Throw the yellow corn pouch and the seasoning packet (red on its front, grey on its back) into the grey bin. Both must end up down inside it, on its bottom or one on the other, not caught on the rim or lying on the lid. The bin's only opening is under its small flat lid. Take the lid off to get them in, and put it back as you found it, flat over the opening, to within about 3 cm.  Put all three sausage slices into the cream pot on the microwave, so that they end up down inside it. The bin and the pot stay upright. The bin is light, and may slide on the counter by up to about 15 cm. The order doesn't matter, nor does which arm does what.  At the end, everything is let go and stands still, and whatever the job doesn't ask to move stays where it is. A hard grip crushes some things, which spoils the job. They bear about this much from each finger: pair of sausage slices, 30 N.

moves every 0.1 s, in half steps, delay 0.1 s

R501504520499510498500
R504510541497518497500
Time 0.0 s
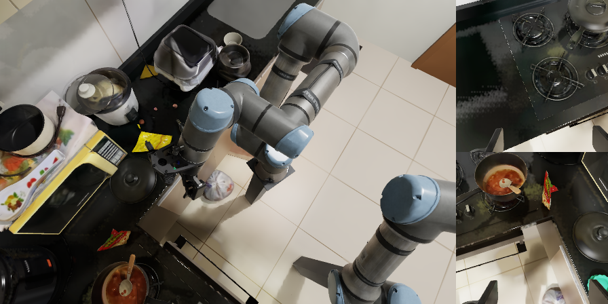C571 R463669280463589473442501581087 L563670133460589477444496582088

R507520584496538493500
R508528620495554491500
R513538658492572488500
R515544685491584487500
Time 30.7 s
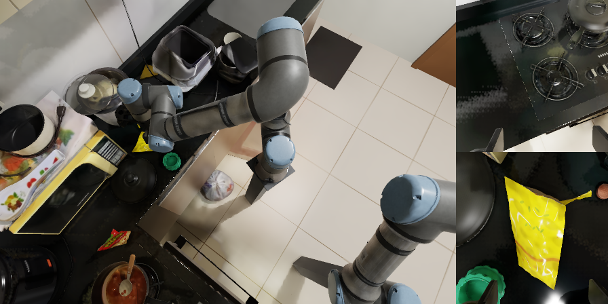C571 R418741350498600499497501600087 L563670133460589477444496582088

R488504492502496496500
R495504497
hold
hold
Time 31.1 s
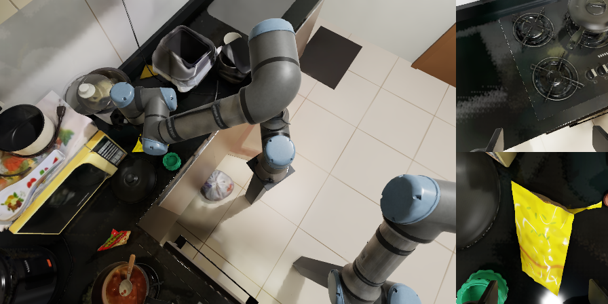C571 R416742349500600500496500600087 L563670133460589477444496582088

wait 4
R497522503
R494544505
R491580508
R491610511
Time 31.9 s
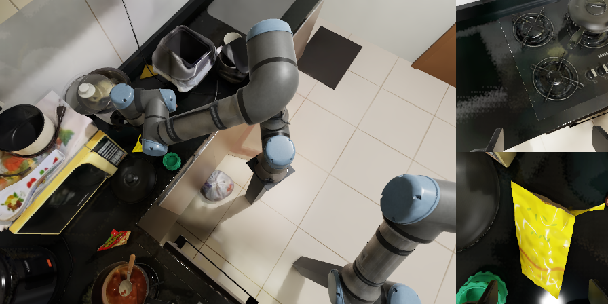C571 R416744349500600500495500600087 L563670133460589477444496582088

R492624509
R494632508
R497618505
R498602504
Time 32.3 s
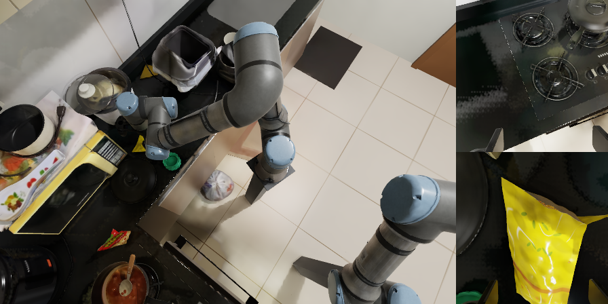C571 R414758350500600500495500600087 L563670133460589477444496582088

R500580503
R503562503
R503540503
R501526502
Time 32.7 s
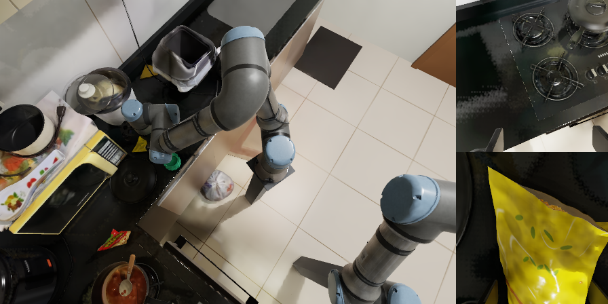C571 R414768350500600500495500600087 L563670133460589477444496582088

R501514502500500500460
R501508502500500500460
R501504502500500500460
hold
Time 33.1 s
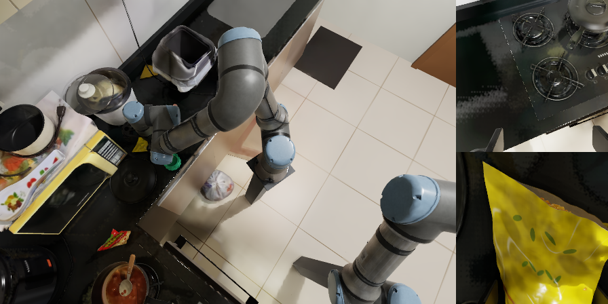C571 R414771350500600500495500600082 L563670133460589477444496582088

R504500502500500500460
R504496502500500500460
R504492502500500500460
R503492500500500500460
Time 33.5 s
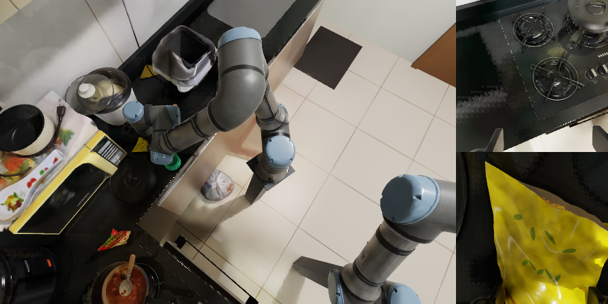C571 R414770350500600500495500600074 L563670133460589477444496582088

R503494500
R500494500
R500496500
R500496500
R500496500
R500496500
hold
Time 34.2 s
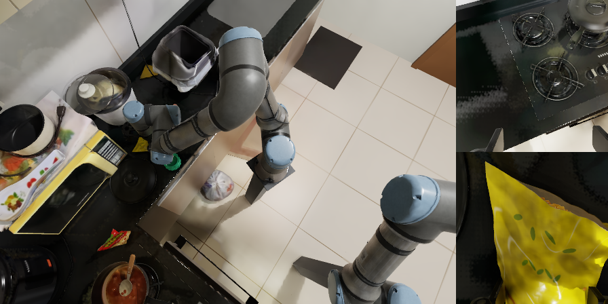C571 R415770350500600500495500600074 L563670133460589477444496582088

hold
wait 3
R501480504501502502490
R502460509501504504490
R504418517504510510490
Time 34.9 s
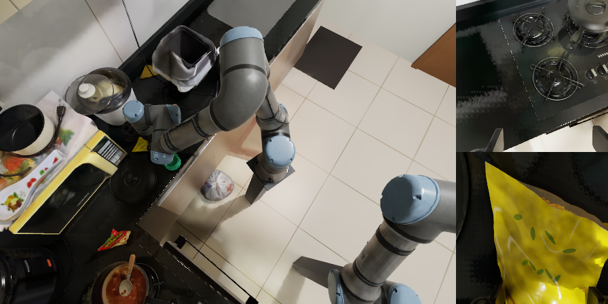C571 R415769350499600500496500600074 L563670133460589477444496582088

R505384524505514515490
R510346533507518518490
R511318538508522522490
R514300544508524525490
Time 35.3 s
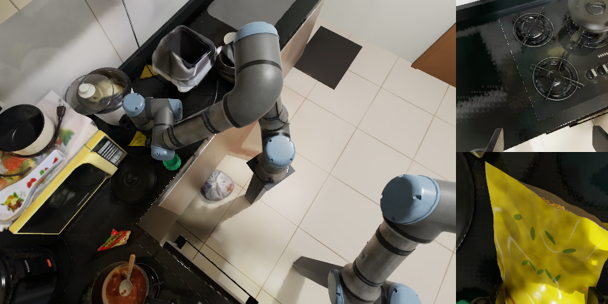C571 R416754353493600502502498600074 L563670133460589477444496582088

R512288545509524526490
R517288559509526529490
R522290574511528531490
R532308602512530532490
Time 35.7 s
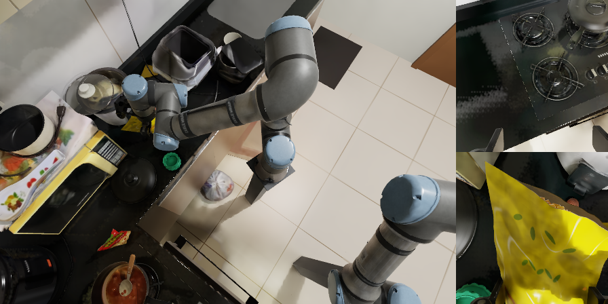C571 R417729359483598508512495599074 L563670133460589477444496582088

R540326626512532535490
R550360655512534535490
R555390677512534535490
R560420694512534535490
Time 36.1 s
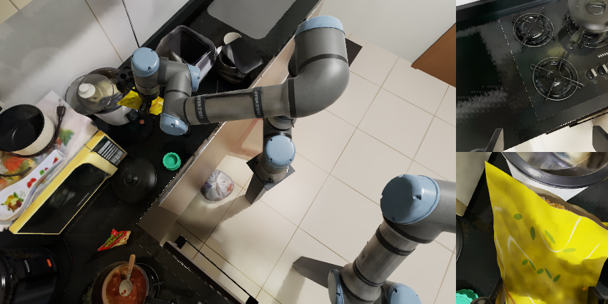C571 R422709375471594515527493596074 L563670133460589477444496582088

R565444703512532535490
R567456709513532534490
R568464713512532532490
R569468715512532532490
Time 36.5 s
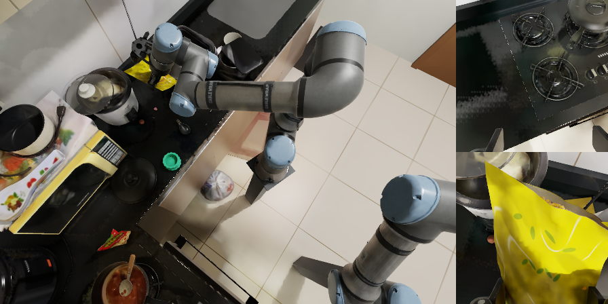C571 R428703396461589523539493592074 L563670133460589477444496582088

R569472715512532532490
R569474715512532532490
R569474715512530532490
R568480711512530532490
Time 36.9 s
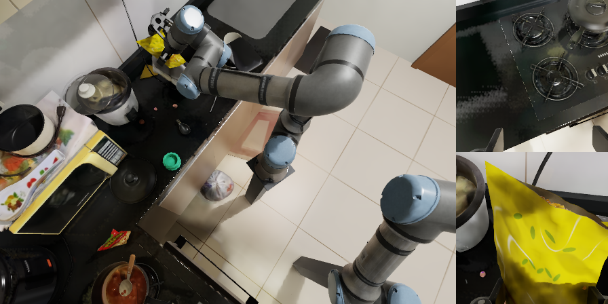C571 R436699422454582533552495585074 L563670133460589477444496582088

R567484706512530532490
R557518673509524526490
R548550644508520522490
R534584597505512515490
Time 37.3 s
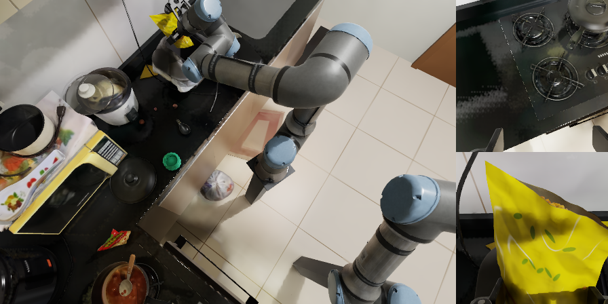C571 R445699448448573544563499578074 L563670133460589477444496582088

R522612563502508509490
R514630535501504504490
R509640519
R506630510
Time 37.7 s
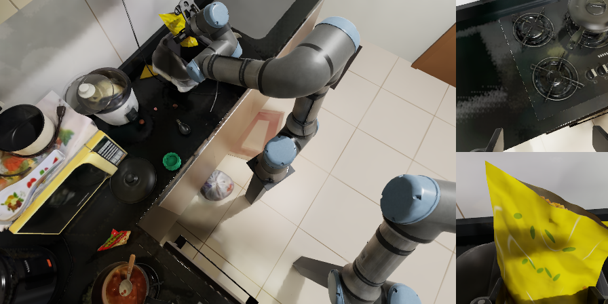C571 R447712455447571546566500576074 L563670133460589477444496582088

R505618506
R504584505
R503556503
R501532502
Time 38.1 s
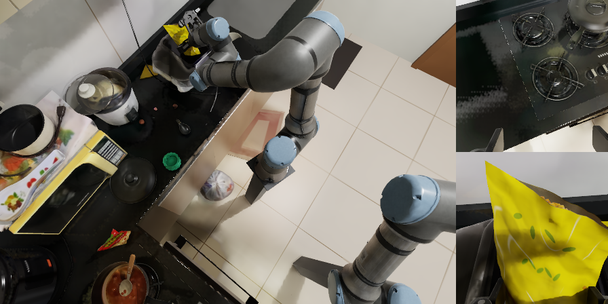C571 R448724456447571546566500575074 L563670133460589477444496582088

R500518500
R500510500
R500506500
hold
